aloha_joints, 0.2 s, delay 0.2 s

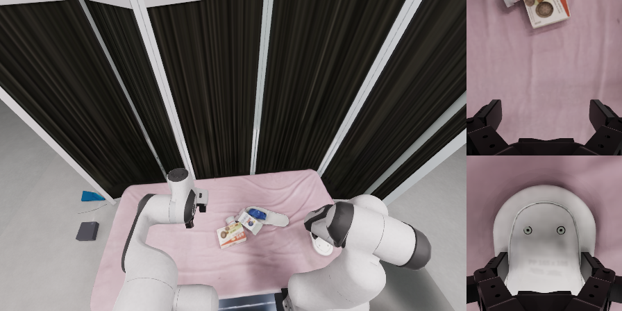R joints -12 5 -20 -165 10 170 -83, 285 -442 32, 0 0 -100, -4 -100 0, 70. L joints -1 -42 -1 -154 1 112 45, 326 244 312, 0 3 -100, -100 3 0, 85. Camera -61 59 1152, 67 -2 -74, -5 -100 -2
[-0.010, -0.727, -0.018, -2.682, 0.014, 1.955, 0.781, 1.00, -0.203, 0.088, -0.344, -2.884, 0.167, 2.962, -1.455, 0.82]

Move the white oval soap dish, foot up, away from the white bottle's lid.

[-0.010, -0.727, -0.018, -2.682, 0.014, 1.955, 0.781, 1.00, -0.207, 0.093, -0.340, -2.881, 0.176, 2.966, -1.463, 0.74]
